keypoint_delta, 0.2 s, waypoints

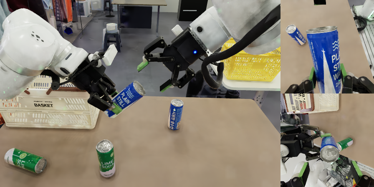R 32 281 474, -70 71 1, 71 70 -1, 88. L -58 371 477, 70 72 -2, -2 -1 -100, 53. Camera 609, 1 57 82, 100 -2 0

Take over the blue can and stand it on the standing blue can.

R500501500498496501496498501 L500498499505498541503497462
